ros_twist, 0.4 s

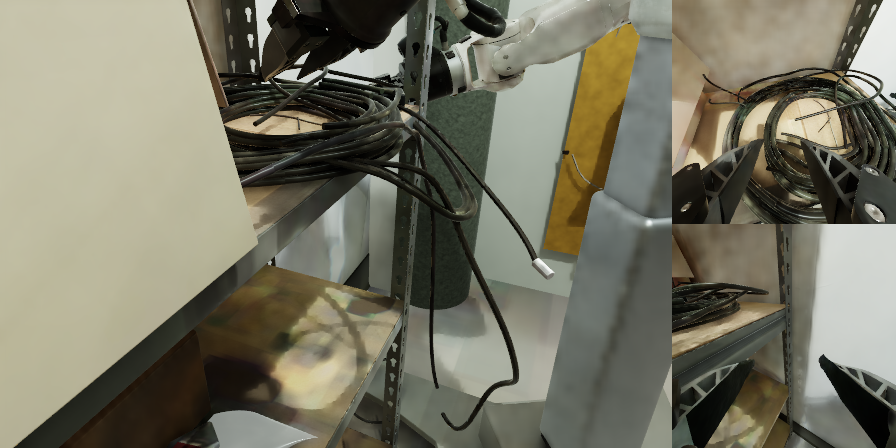R 362 -230 -34, 96 1 -29, -1 -100 -4, 78. L 472 109 83, 56 -51 -65, -70 -71 -4, 46. Camera 471 585 170, -8 -88 -46, -100 9 -1

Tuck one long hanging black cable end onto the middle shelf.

right_twist: {linear: {x: 0.000, y: 0.000, z: 0.000}, angular: {x: 0.00, y: 0.00, z: 0.00}}
right_gripper: {position: 0.078}
left_twist: {linear: {x: -0.141, y: 0.022, z: 0.052}, angular: {x: 0.01, y: -0.32, z: 0.02}}
left_gripper: {position: 0.046}
